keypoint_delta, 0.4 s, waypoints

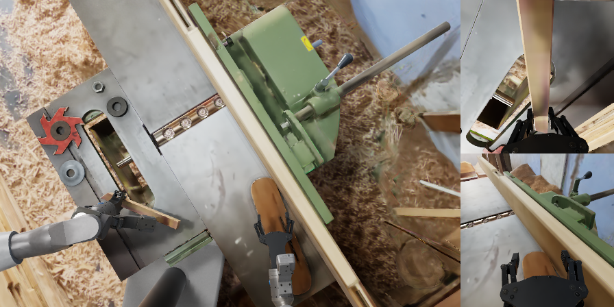R 117 989 -103, -8 27 96, 100 -2 9, 72. L -338 1071 -66, -3 99 12, -30 10 -95, 25. Camera 1144, 0 100 8, 100 0 0

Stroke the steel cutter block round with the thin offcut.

R500500500495500500504500500 L490546450450486530441495481
